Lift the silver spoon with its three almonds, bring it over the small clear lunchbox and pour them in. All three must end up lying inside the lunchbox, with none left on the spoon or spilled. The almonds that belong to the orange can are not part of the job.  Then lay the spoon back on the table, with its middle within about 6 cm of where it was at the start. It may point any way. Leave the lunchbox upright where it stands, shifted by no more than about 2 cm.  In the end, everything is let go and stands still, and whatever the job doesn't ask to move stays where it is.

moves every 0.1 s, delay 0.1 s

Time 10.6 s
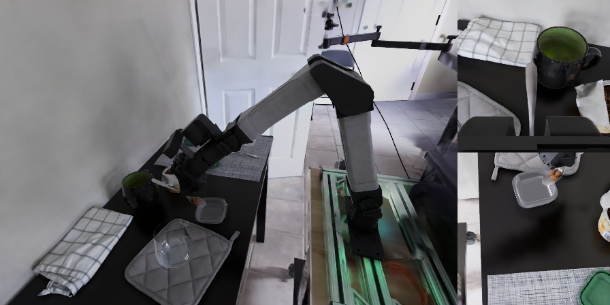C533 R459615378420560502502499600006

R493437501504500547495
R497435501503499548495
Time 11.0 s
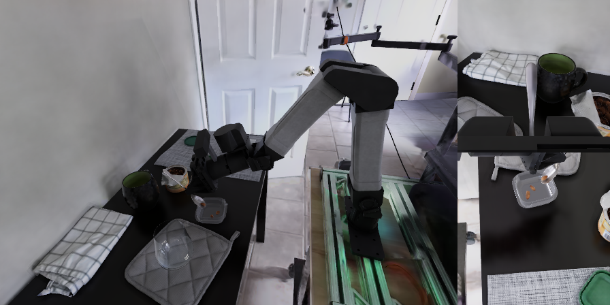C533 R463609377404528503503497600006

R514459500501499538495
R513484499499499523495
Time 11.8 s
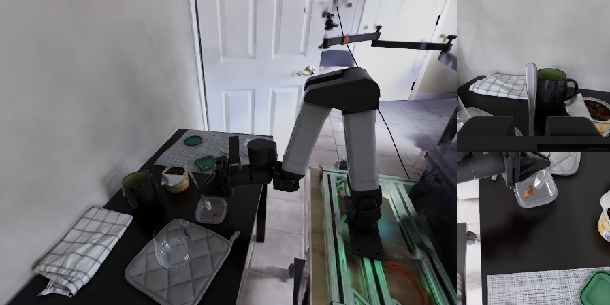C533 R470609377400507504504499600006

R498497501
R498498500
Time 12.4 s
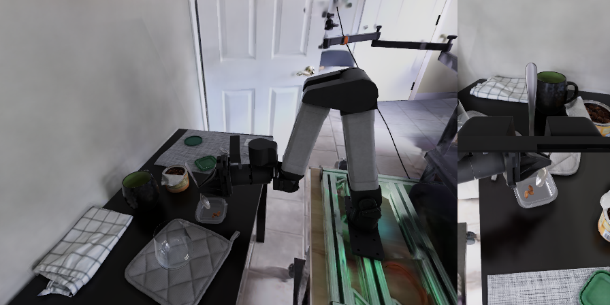C533 R470608377400505504504500600006

hold
R505507499499498493495
R510515497498497485495
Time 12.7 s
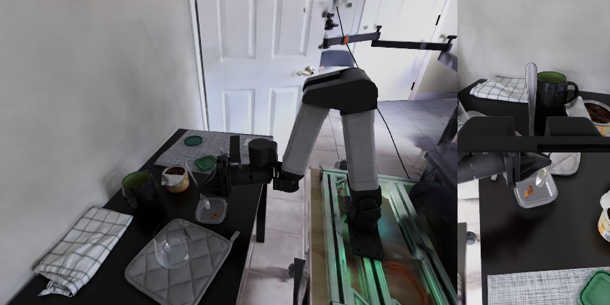C533 R470608377400506503503500600006

R524514502498493471495
R536508507500489460495
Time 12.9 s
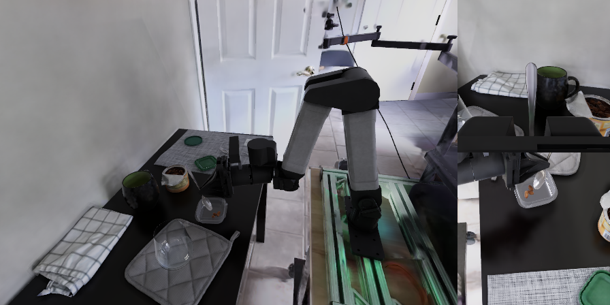C533 R472611377401516501502503600006

R543501518504486451495
R550508522507483443495
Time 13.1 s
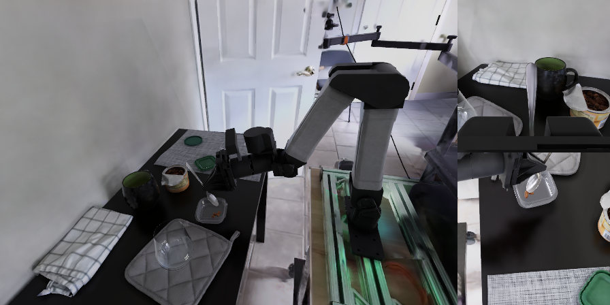C533 R473604382403525500500500600006

R557529523508482433495
R565538526509481425495
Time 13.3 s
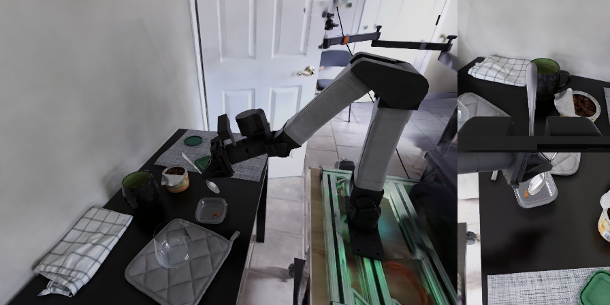C533 R473603385407536499497497600006

R567542530510481423495
R567547533510480422495
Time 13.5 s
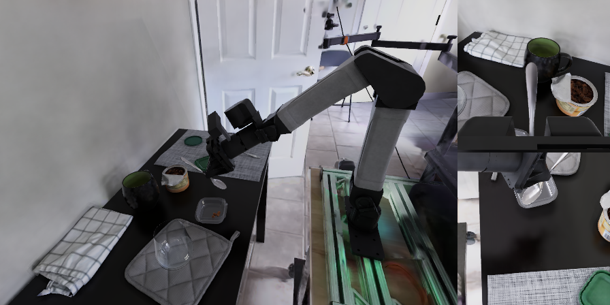C533 R475606391419559496490493599006

R568559531510482425495
R568565527509483429495
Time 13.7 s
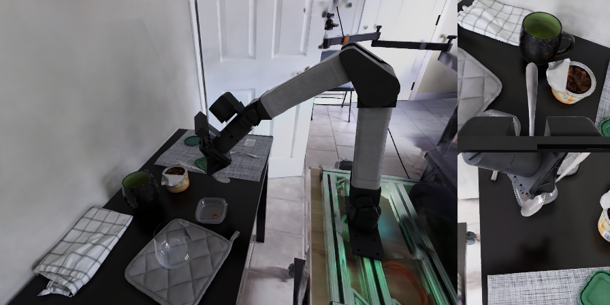C533 R476609395432573496485492599006

R562565517506486445495
R555556507504489462495
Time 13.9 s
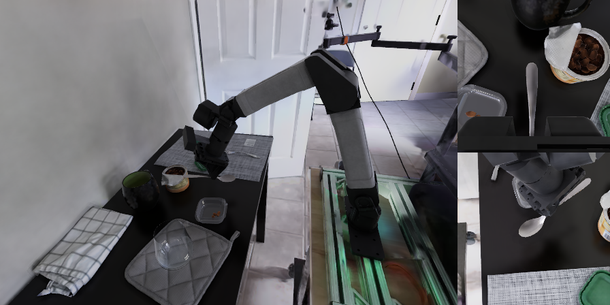C533 R480620401457590496477493597006

R542534500502492476495
R527521500501495486495
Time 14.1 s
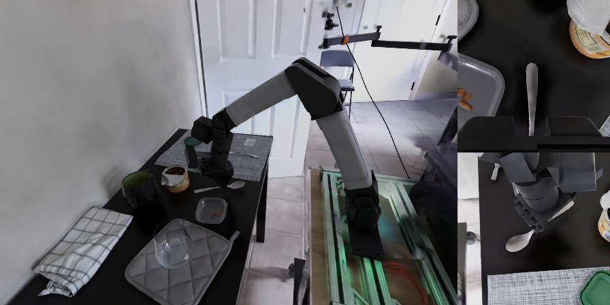C533 R488631402475597496472497596006

R521512499501496491495
R519508498500496492495
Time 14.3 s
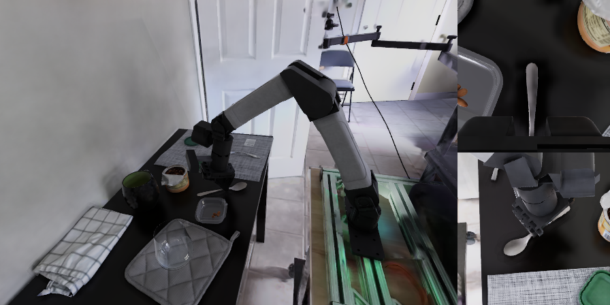C533 R488632402477597495471498596006

R518506499500497493495
R515504499501497493495
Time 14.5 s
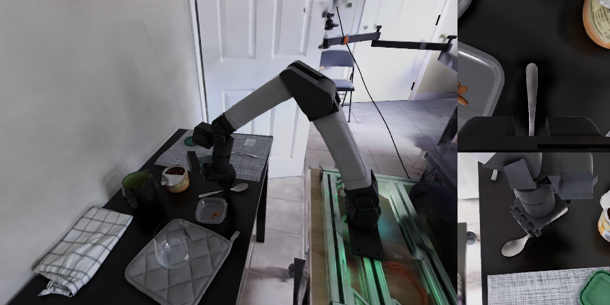C533 R489633401477597495471498596006

R515504499501497493495
R515504499501497493495
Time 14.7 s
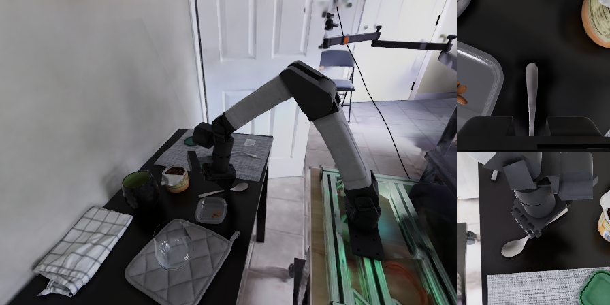C533 R489633402477597496471498596006

R514504498500497494495
R512504497499498495495
